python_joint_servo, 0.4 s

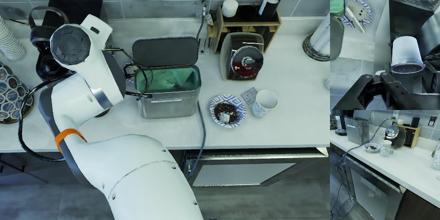R joints 30 1 -1 -108 -10 144 16, 627 327 375, 56 20 -80, -32 95 1, 51. Camera 142 81 992, 45 2 -89, 4 -100 0
arm.servo_j([0.528, 0.018, -0.024, -1.879, -0.169, 2.516, 0.274])
arm.gripper.move(0.051)

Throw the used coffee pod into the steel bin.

arm.servo_j([0.477, -0.003, -0.078, -1.924, -0.082, 2.455, 0.174])
arm.gripper.move(0.011)
